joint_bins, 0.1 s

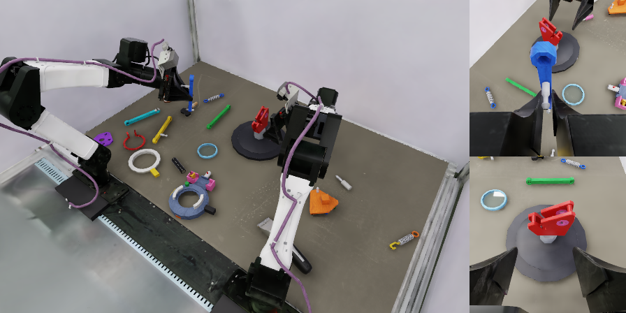R joints 15 126 94 -20 -63 -53, 452 -37 106, 2 94 -35, 100 0 6, 85. L joints 2 65 41 -3 50 30, 322 199 201, 60 -74 -30, -80 -59 -14, 11. Camera -230 -399 776, 54 42 -73, 60 -80 -1

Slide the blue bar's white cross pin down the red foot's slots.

128 130 129 132 127 133 250 128 128 128 128 128 128 0
